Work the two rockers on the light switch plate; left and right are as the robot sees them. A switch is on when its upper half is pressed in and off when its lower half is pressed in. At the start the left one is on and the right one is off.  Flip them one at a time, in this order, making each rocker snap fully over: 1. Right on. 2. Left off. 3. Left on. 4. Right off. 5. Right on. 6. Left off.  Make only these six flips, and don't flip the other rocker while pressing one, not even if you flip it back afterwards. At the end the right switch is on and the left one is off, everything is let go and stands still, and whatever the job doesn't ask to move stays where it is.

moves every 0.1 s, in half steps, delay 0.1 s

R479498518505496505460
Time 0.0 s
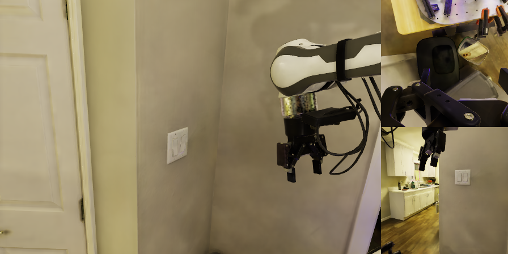C516 R585576395518597482410508457088e617502297

R460496536512492512460
R425490567522486522460
R400486585528480530460
R384484598530476533460
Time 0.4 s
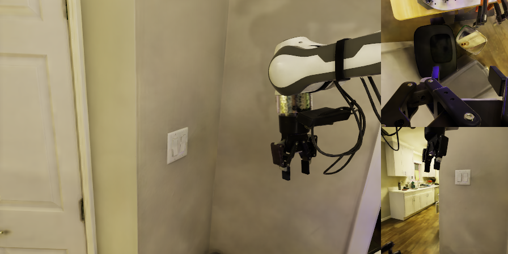C516 R579575402512599491411507455061e618502298

R379482603531474535460
R379482607531474537460
R380482609531474537463
R380482609533474535473
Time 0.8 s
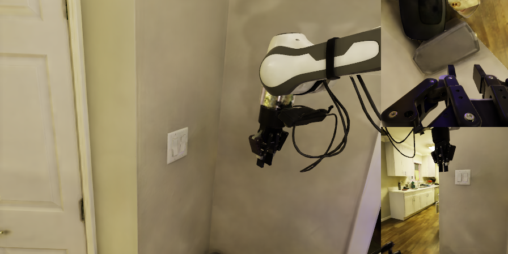C516 R561573417494599510417501445023e618501303

R380482609533474535482
R380482609533474535492
R380482609533474535500
R380484611533474535500
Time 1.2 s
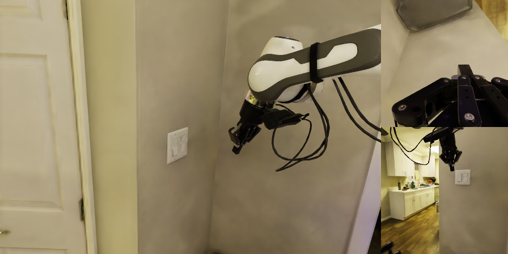C516 R542570433474593527424498435000e616499311

R380484613534474532500
R391486605532476529500
R402488599529478525500
R421490581524482520500
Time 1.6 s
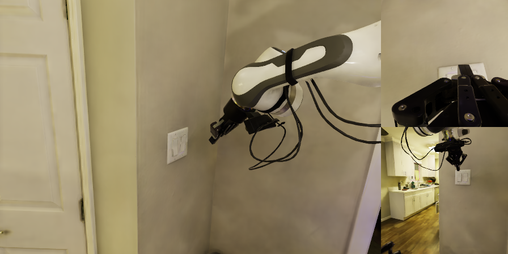C516 R525568447454581537433497425000e611497322

R436490571521484514500
R453490553516488509500
R465490541512492508500
R479492528509494504500
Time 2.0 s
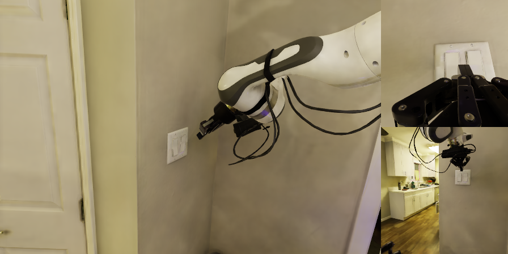C516 R515567456445573541439498421000e606496330

R489494518506496501500
R494494513
R497494509
R497496509
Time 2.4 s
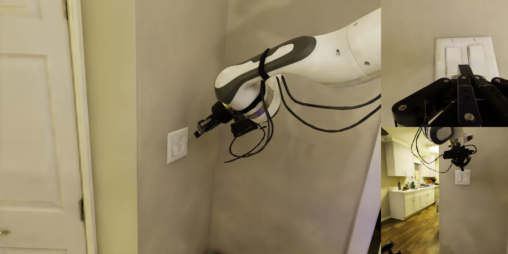C516 R514567458444571542440499420000e604496332

R497498507
R497498507
R497500505
hold
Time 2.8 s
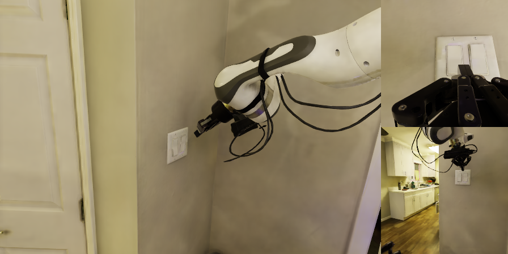C516 R514566459444571542440500420000e604496333

hold
hold
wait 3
R490522510498496502500
R478546522498492502500
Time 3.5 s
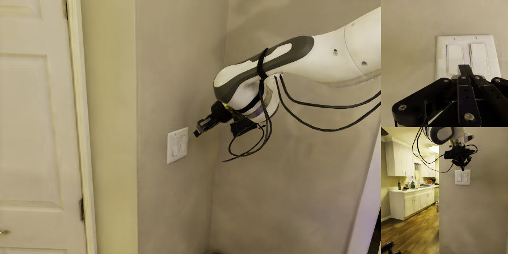C516 R513566459443571542441500420000e603497333

R470560534500490500500
R463566543501490496500
R459548542501492496500
R458526538
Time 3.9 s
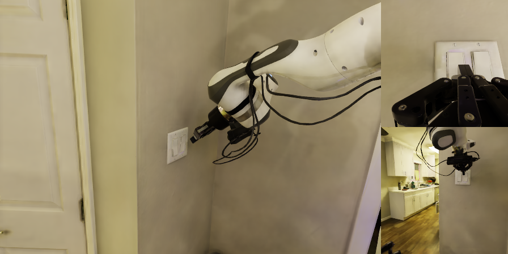C516 R510574462440570539444499417000e597497338

R463508529
R467500522
R474498515
R480500512
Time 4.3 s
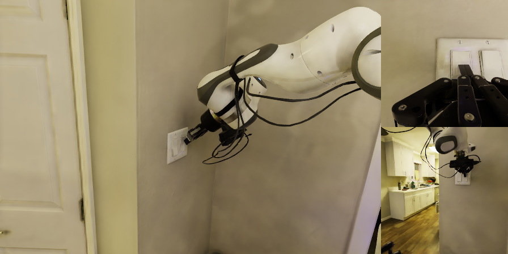C516 R504577467441570540445501417000e590499342

R483500509
R483500507
R483500507
R483500507
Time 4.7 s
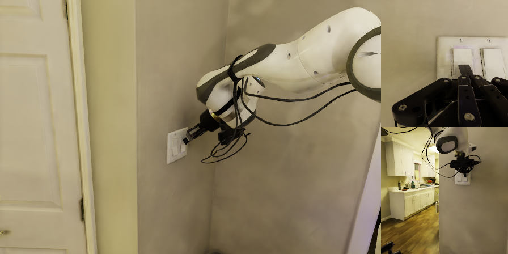C516 R504577468441570539445501416000e589499342

R483500507
R483500507
R483500507
R483500507
R483500507
R483500507
R483500507
R483500507
R483500507
R483500507
R483500507
R506500491
R531502472
R527522446
R518540421
R493550414
R468554414
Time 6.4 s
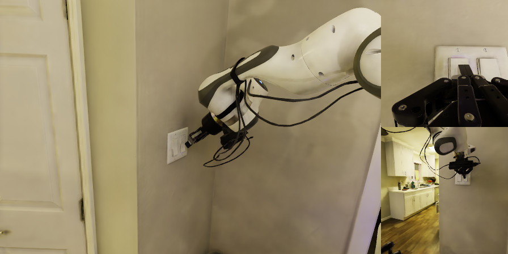C516 R506580464441571539445501416000e591499341

R461536444
R463520474
R473506499
R480502512
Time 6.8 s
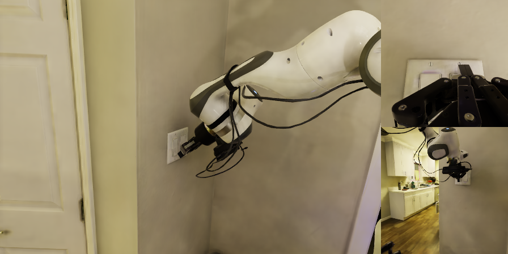C516 R499586456440571538446500416000e590498340

R480500516
R480500514
R481500509
R481500508
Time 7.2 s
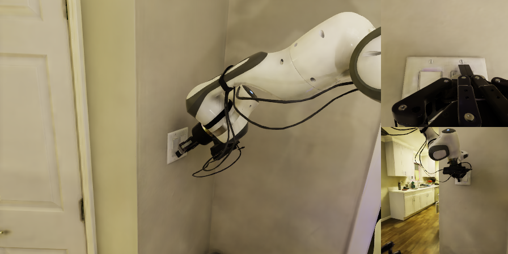C516 R498586458441571539446500416000e587499341

R483498505
R483498505
R483498505
R483498505
R483498505
R483498505
R483498505
R483498505
R483498505
R483498505
R483498505
R483498505
R483498505
R508498488
R532496474
R541476468
R546454463
R531438470
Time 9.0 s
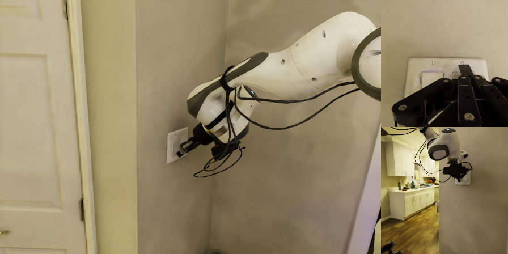C516 R499585458441571539445501416000e589499341

R514430475
R492452481
R480478489492500501500
R475496498492500499500
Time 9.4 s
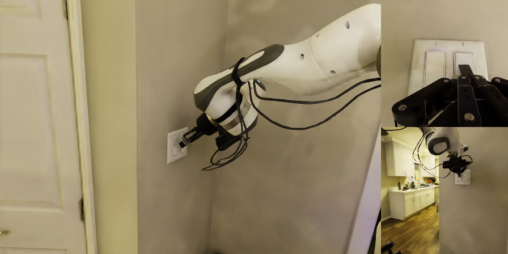C516 R500576457440569540446502416000e594497338

R473502507493500497500
R474506511493502497500
R476506513493502497500
R479506510493502497500
